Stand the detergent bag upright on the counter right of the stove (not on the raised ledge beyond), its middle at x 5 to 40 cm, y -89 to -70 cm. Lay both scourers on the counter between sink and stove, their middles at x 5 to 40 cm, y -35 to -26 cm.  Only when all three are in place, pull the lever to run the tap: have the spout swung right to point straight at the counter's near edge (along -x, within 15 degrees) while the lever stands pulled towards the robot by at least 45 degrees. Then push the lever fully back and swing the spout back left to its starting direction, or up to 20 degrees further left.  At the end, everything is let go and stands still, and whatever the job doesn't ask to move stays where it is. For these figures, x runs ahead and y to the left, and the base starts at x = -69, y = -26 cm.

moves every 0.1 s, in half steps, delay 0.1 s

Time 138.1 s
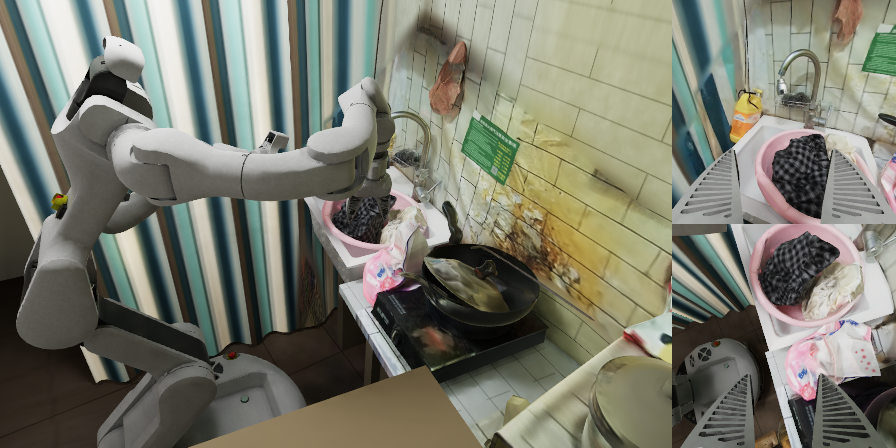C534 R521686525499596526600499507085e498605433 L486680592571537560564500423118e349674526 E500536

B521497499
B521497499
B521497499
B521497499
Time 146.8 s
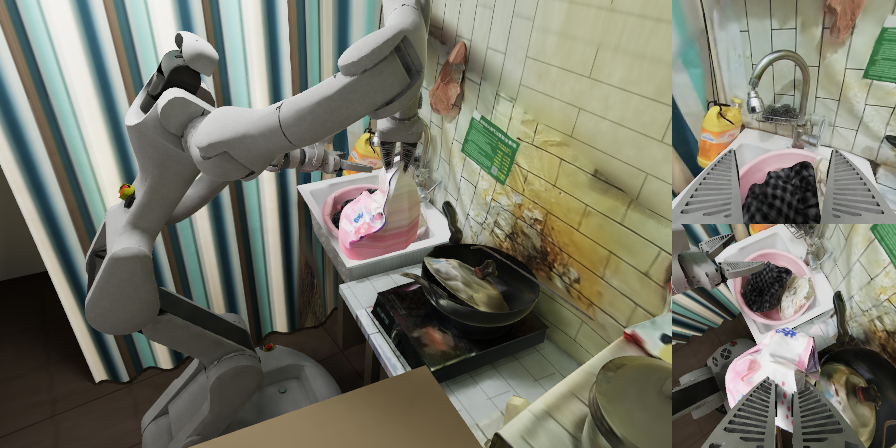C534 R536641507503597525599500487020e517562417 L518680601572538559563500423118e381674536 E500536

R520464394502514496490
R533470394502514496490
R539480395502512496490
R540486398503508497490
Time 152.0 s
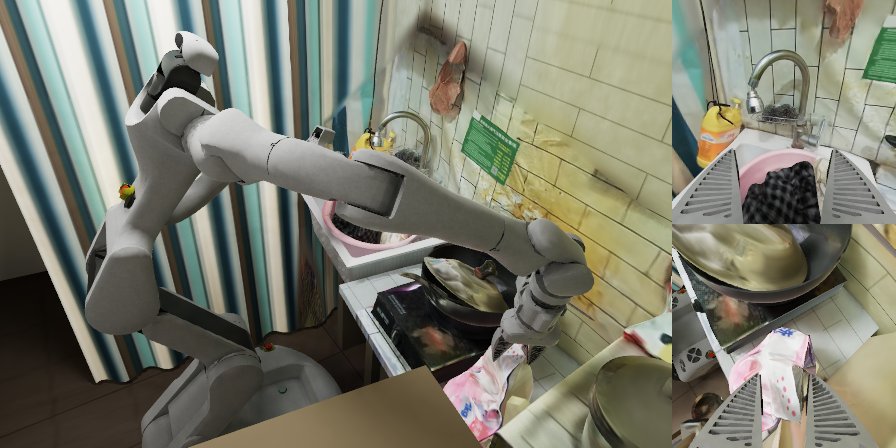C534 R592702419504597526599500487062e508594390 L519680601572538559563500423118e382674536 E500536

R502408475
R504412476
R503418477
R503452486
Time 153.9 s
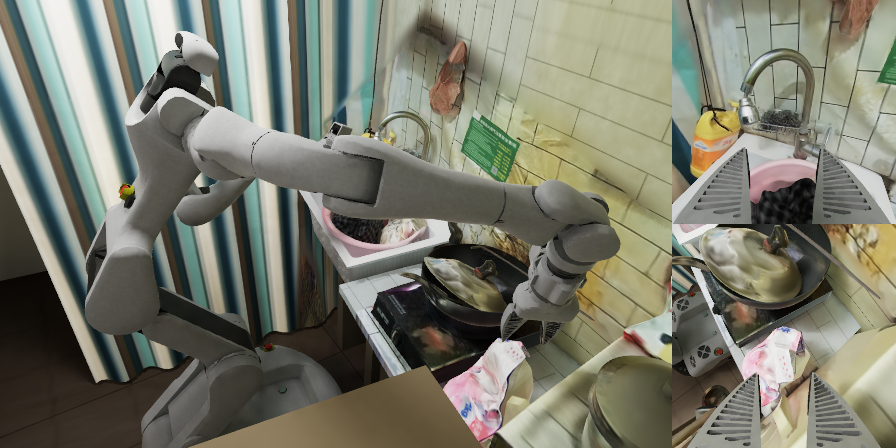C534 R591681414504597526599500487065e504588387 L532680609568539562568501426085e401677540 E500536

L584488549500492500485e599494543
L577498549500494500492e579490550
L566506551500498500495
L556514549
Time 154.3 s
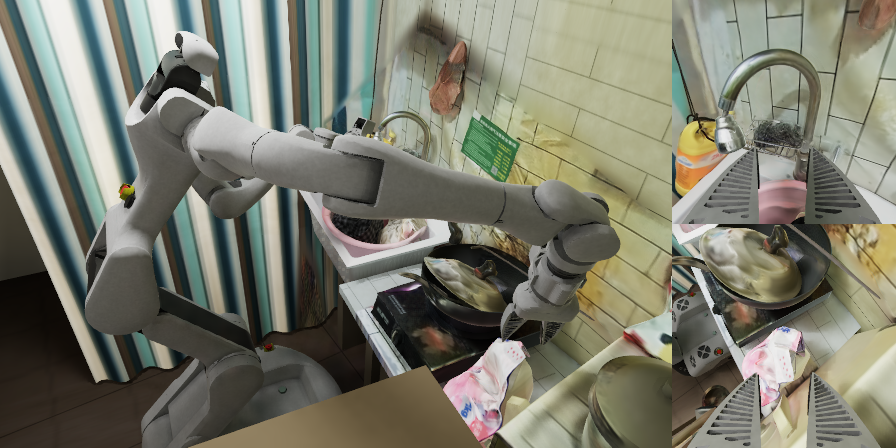C534 R591681414504597526599500487065e504588387 L547681619564541565571501430065e420677547 E500536

L544516540
L537514530
L522506515
L508498506e501498513
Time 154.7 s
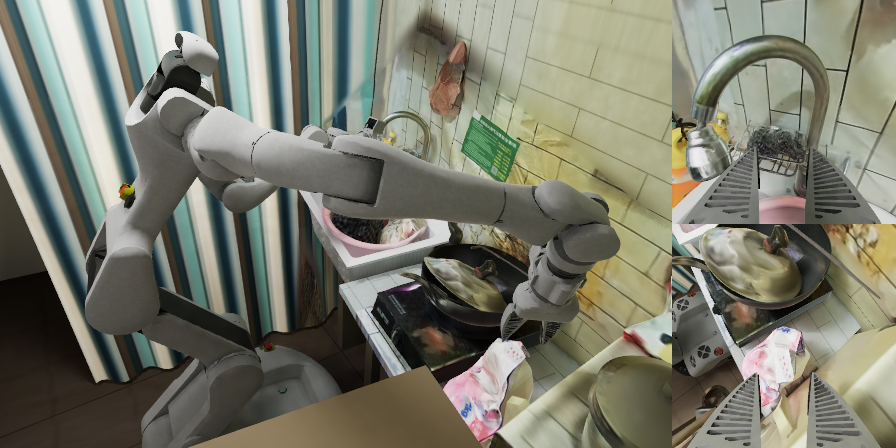C534 R591681414504597526599500487065e504588387 L555684627564540565571501430064e426675552 E500536

hold
hold
hold
hold
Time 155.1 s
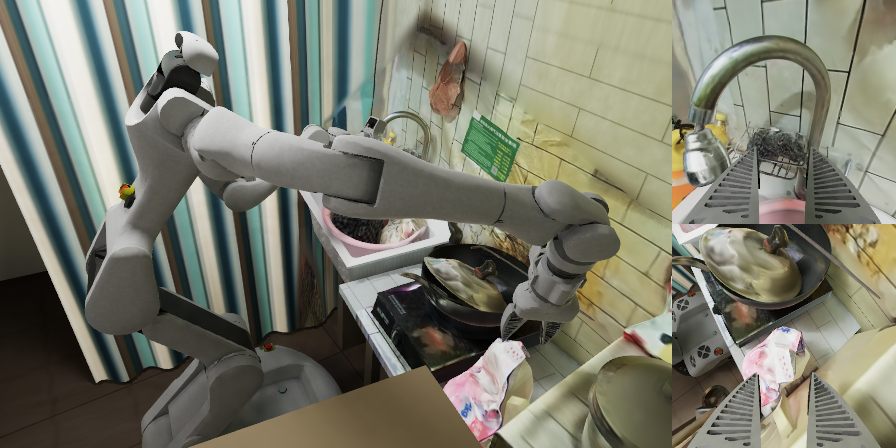C534 R591681414504597526599500487065e504588387 L556684627564540565571501430064e426675554 E500536

L515508511
L528516522
L536520534
L540522540
L538520539501502498500
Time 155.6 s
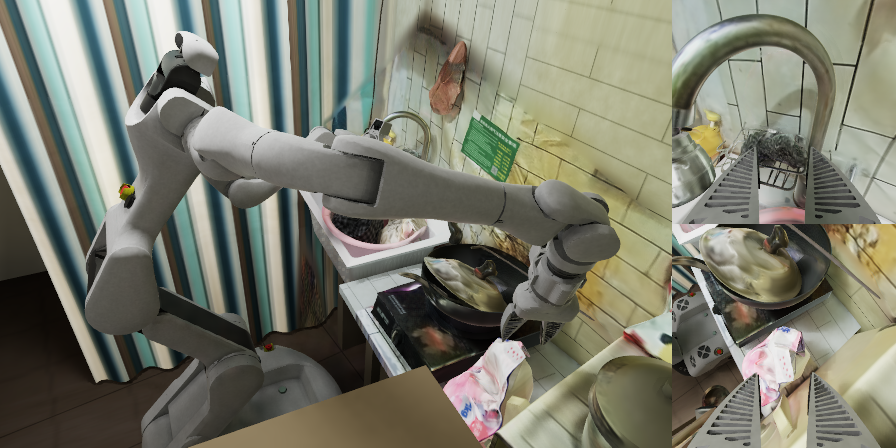C534 R591681414504597526599500487065e504588387 L562688633564541565571501430064e429673558 E500536

L536518534e516486535
L524514527
L513510521
L512510513
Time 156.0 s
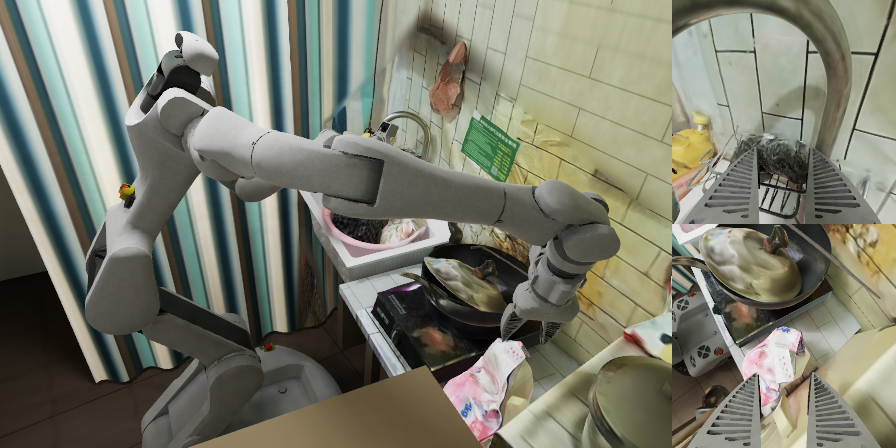C534 R591681414504597526599500487065e504588387 L568692637565540565570500429064e432671562 E500536

L512510513
L511510511
L510510508
L500500500 B500500500
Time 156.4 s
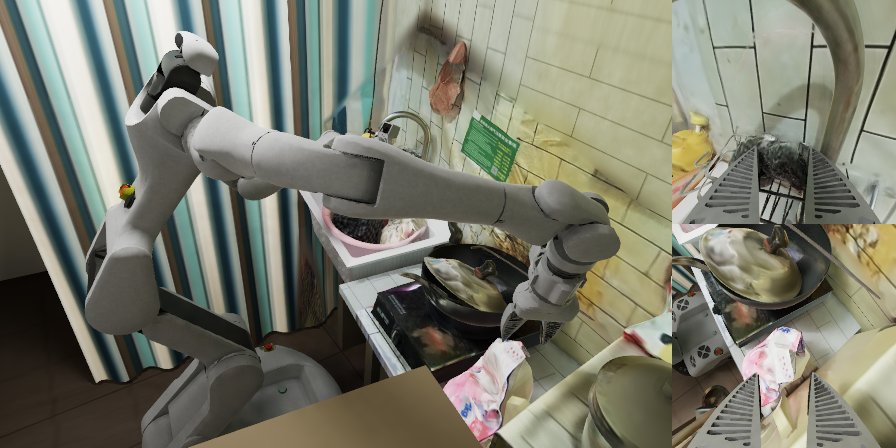C534 R591681414504597526599500487065e504588387 L569693640565540565571501429063e433670564 E500536

L500500500
hold
L500506500
hold
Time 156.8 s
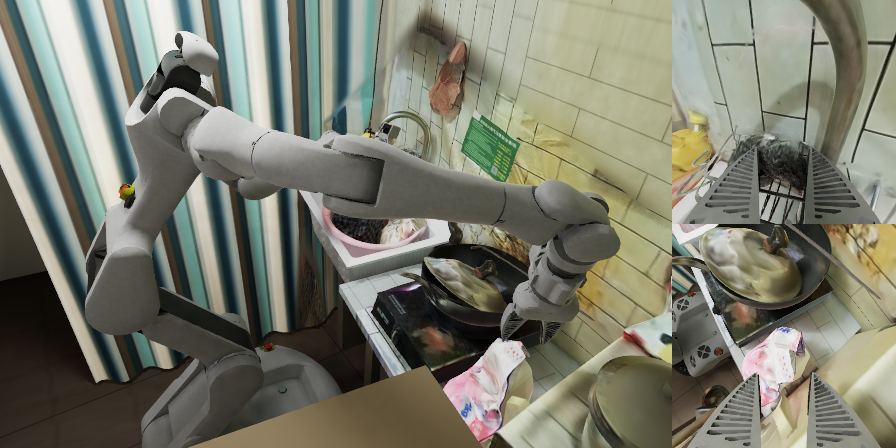C534 R591681414504597526599500487065e504588387 L569694640565540565571500429063e433670564 E500536

hold
L502500501
hold
L503500503500500500496
L503500503
L503498503
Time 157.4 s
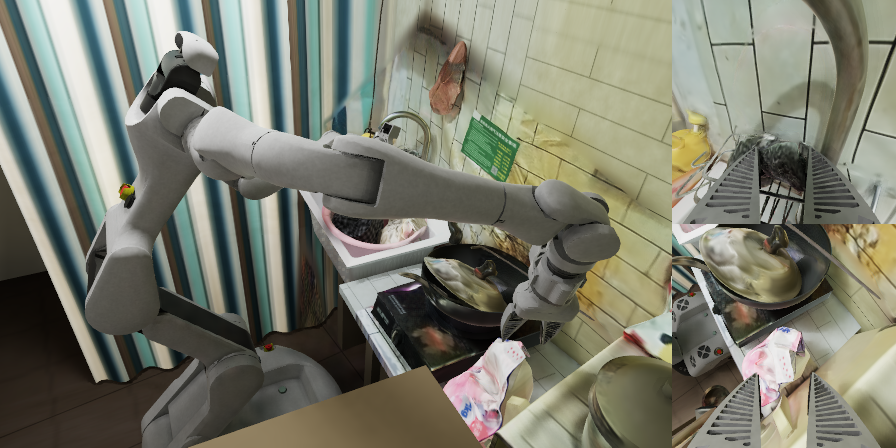C534 R591681414504597526599500487065e504588387 L570694640565540565571500429059e434670564 E500536

L502498505
L500500504500500500460
L501500503500500500460
L499500502500498500460
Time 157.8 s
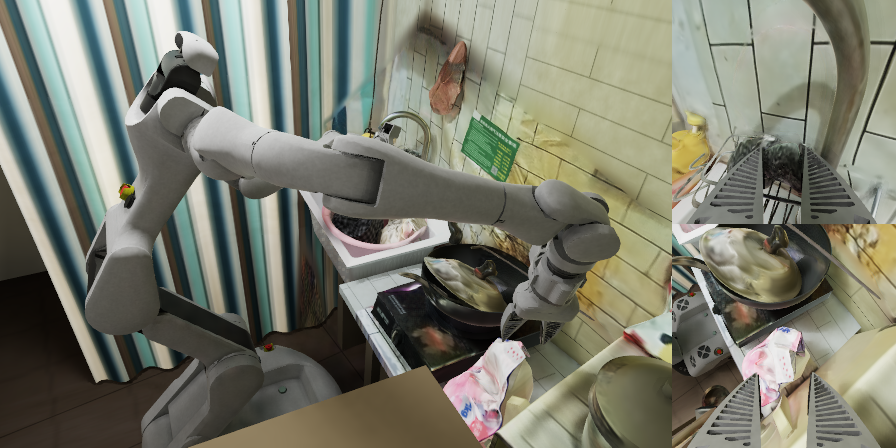C534 R591681414504597526599500487065e504588387 L570694641565540565570500429050e434670564 E500536

L499498502500498500460
L499500502500500500460
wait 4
L497486497
L495474496
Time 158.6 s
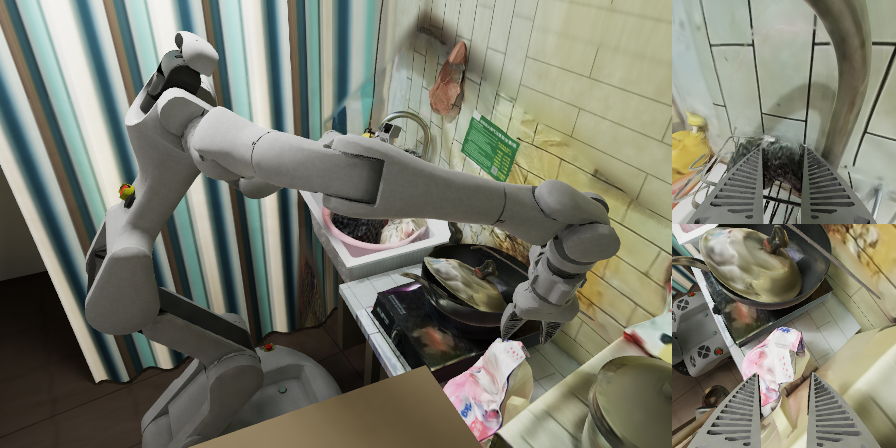C534 R591681414504597526599500487065e504588387 L570693641565540565571500429050e434670564 E500536

L490460492
L487454488
L479460478
L468472467
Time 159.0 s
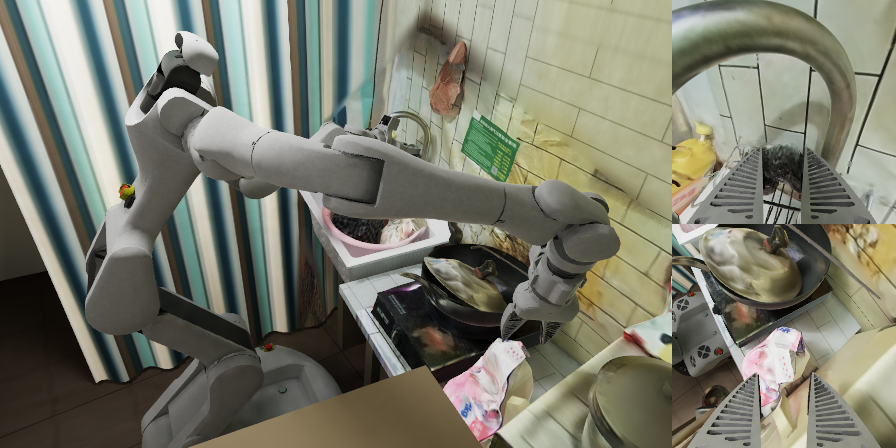C534 R591681414504597526599500487065e504588387 L568685639565539565571501429050e434670563 E500536

L468484463
L469492466
L481498479
L493502491
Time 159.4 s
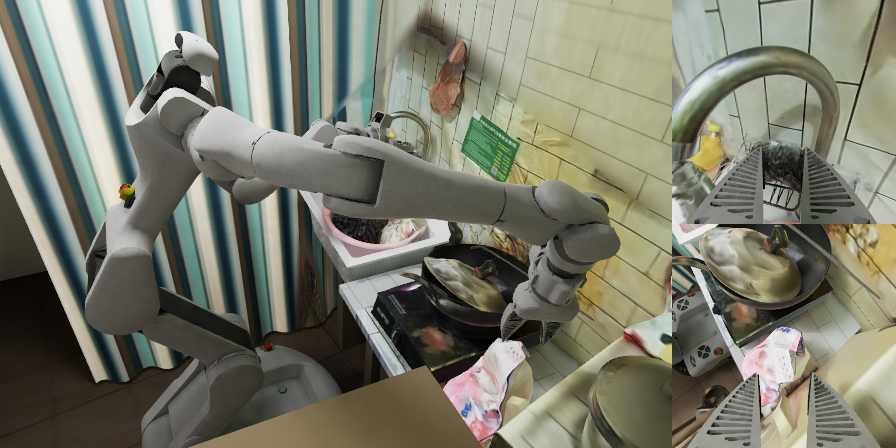C534 R591681414504597526599500487065e504588387 L562682634565539565571500429050e431672560 E500536

L500502496
hold
hold
hold
hold
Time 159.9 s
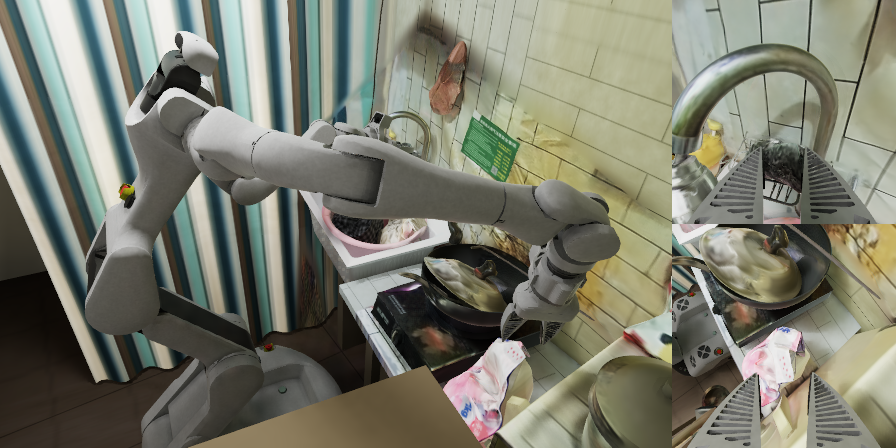C534 R591681414504597526599500487065e504588387 L561682633565540565571500429050e429673559 E500536

L484500476
L469502455499504502490
L450508432498508504490
L439510417497508503490
L438514408497508503490
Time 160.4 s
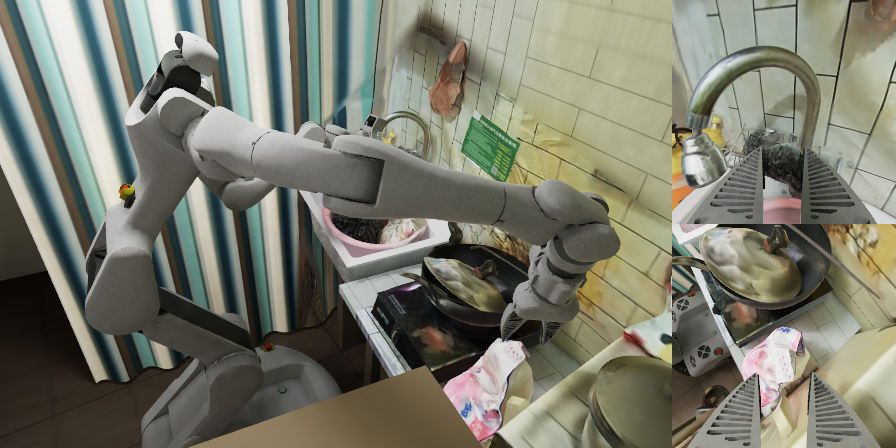C534 R591681414504597526599500487065e504588387 L554682622567540562568501427050e423675554 E500536

L442516405496510505490
L458522403496512505490
L476522401498514506490e456504482
L496526399497516507490e476502490
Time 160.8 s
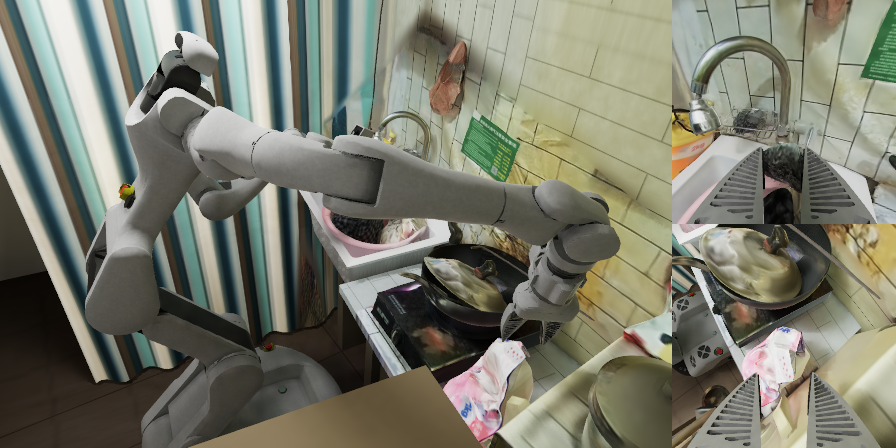C534 R591681414504597526599500487065e504588387 L546684601571544555562500421050e412678547 E500536

L510526396498516506490
L517524395498516506490
L518526397498516506490
L520526400498516506490
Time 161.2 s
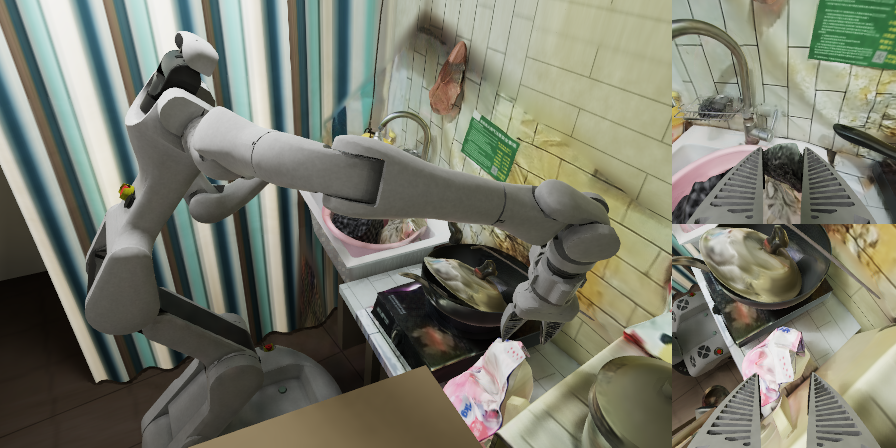C534 R591681414504597526599500487065e504588387 L548689578575548545551501414050e410678544 E500536

L520526398498516506490
L521530403498516506490
L520538409498516506490
L525556424498514504490e507500514
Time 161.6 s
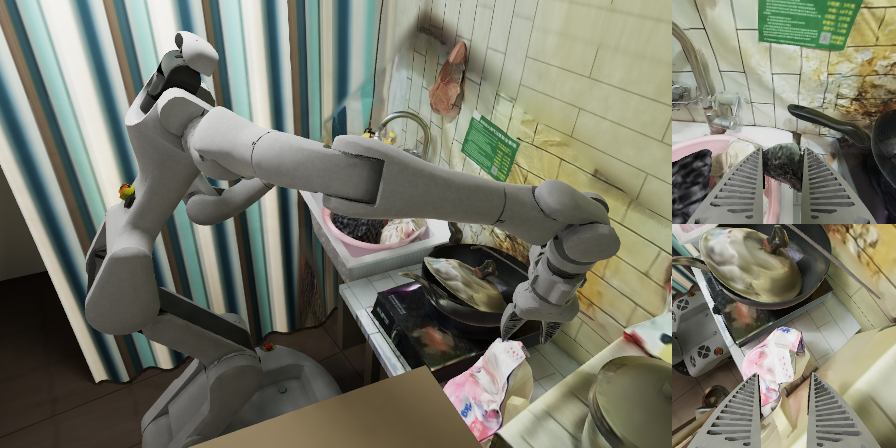C534 R591681414504597526599500487065e504588387 L552696554578552533539501408050e411678541 E500536

L529570434498514504490e506500522
L528586453500512504490
L530594458498512504490
L527598470499508502490
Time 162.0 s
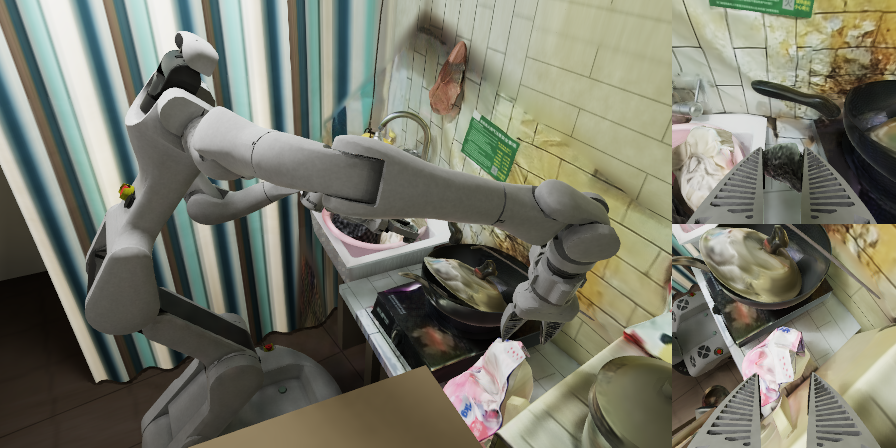C534 R591681414504597526599500487065e504588387 L557711543580555526531501405050e412678544 E500536

L524596479499506502490
L520594493
L520590504
L516580509
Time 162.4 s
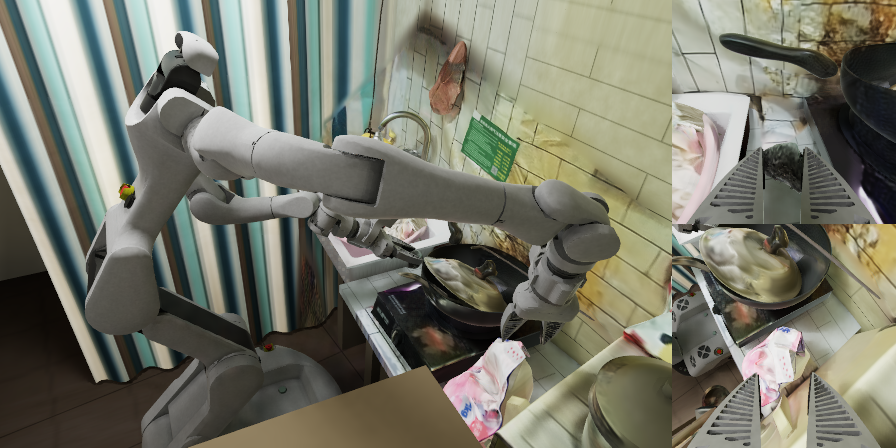C534 R591681414504597526599500487065e504588388 L562733539580556522527500404050e414677547 E500536

L512570507
L508554506
L507542505
L507526503
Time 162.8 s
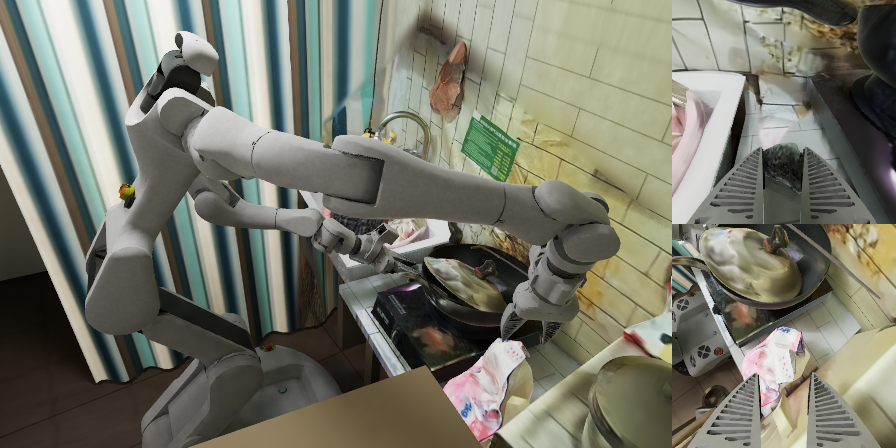C534 R591681414504597526599500487065e504588388 L563745540579556523527500404050e417677548 E500536

L506518502
L504508500
hold
L504496502
